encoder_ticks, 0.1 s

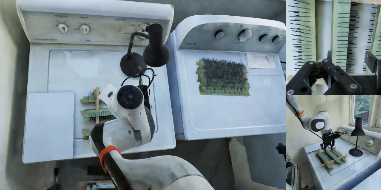R joints -8 -4 31 -151 3 150 -79, 407 163 79, 4 0 -100, -99 -15 -4, 62. Camera 278 222 875, 26 -20 -95, 2 -98 21
1951,2006,2401,335,2085,3751,1145,62

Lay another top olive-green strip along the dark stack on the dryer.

1947,2087,2399,353,1998,3795,1226,62
